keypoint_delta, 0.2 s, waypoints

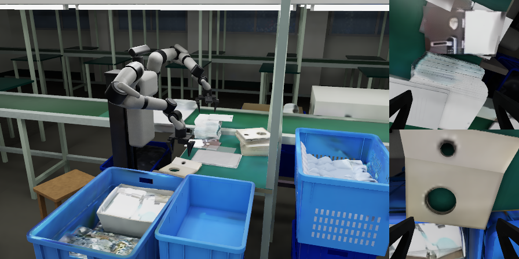R -70 706 1589, -1 100 -2, 93 0 -36, 89. L 76 604 1994, 0 100 -1, -100 0 -7, 90. Camera 812, 0 34 94, 100 0 0

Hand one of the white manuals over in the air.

R499501503 L521455561516499472485499528
